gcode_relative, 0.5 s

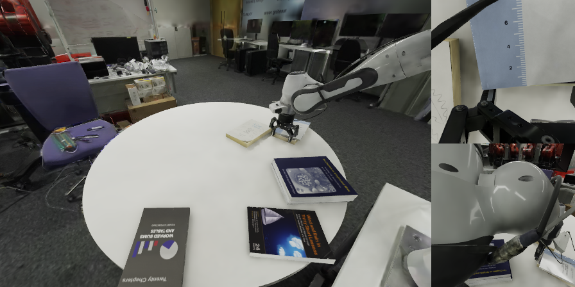R 602 -284 15, 1 0 -100, -99 -12 -1, 87. Camera 228 464 562, 63 -50 -60, -64 -77 -3

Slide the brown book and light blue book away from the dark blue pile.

G91 G1 X18.0 Y-42.4 Z1.2 A0.1 B0.0 C-12.4 S87.2
